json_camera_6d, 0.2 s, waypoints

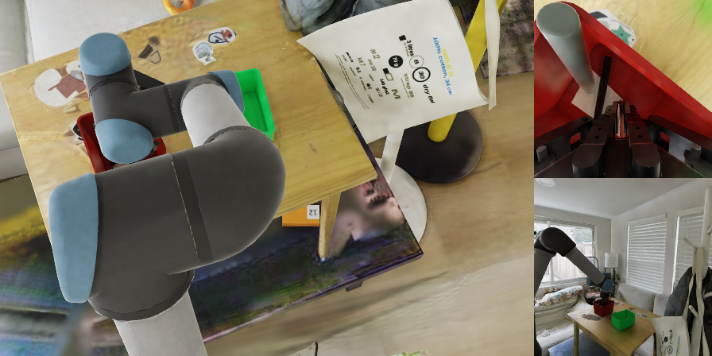R -251 -42 1321, -2 51 86, 88 41 -23, 5. Camera 1744, 0 -42 -91
{"arm": {"position": [-0.251, -0.042, 1.321], "rotation": [0.471, -0.757, 0.452, 0.882, 0.414, -0.225], "gripper": 0.005}}

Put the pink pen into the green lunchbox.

{"arm": {"position": [-0.251, -0.062, 1.281], "rotation": [0.470, -0.760, 0.449, 0.883, 0.416, -0.220], "gripper": 0.000}}
